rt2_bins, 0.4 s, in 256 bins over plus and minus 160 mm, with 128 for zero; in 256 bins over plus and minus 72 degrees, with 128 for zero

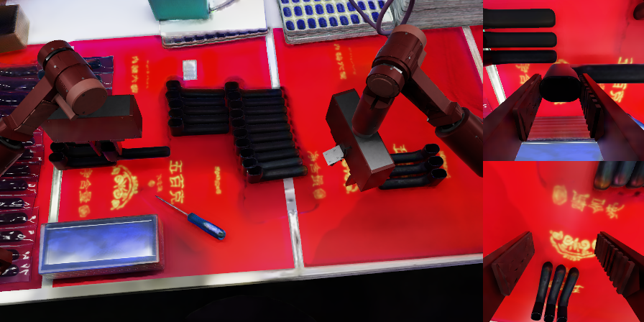R 434 -225 90, -1 -1 -100, 97 24 -1, 56. L 510 244 105, 1 1 -100, -2 -100 -1, 32. Camera 73 14 949, 42 -4 -91, -8 -100 0

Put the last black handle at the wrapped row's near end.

0 140 204 128 129 128 211 100 121 183 128 128 128 129 200
